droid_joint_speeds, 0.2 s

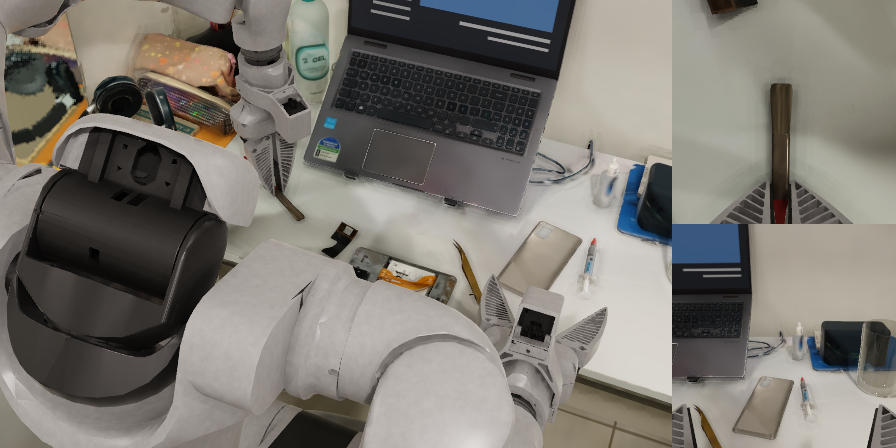R joints -142 3 8 -166 4 -24 8, 360 -248 184, 94 3 -35, 2 -100 -1, 119. L joints -26 33 127 -68 -20 -5 -62, 571 211 17, -3 -4 -100, -84 54 0, 10. Camera -361 -288 1009, 64 27 -72, 39 -92 0

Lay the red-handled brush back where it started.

[0.00, 0.00, 0.00, 0.00, 0.00, 0.00, 0.00, 0.01, -0.01, 0.00, 0.01, 0.01, 0.01, -0.05, 0.00, 0.75]
